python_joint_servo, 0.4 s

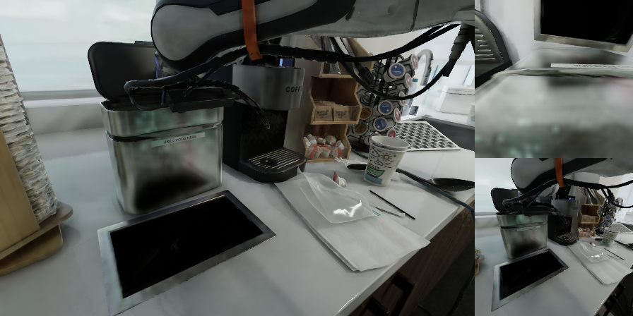R joints 16 59 13 -44 -16 113 23, 786 298 96, 19 1 -98, -6 100 0, 57. Camera 284 482 320, 73 -53 -42, -57 -82 5
arm.servo_j([0.276, 1.030, 0.231, -0.771, -0.284, 1.970, 0.394])
arm.gripper.move(0.057)

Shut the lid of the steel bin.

arm.servo_j([0.261, 0.789, 0.238, -0.945, -0.287, 1.972, 0.417])
arm.gripper.move(0.056)
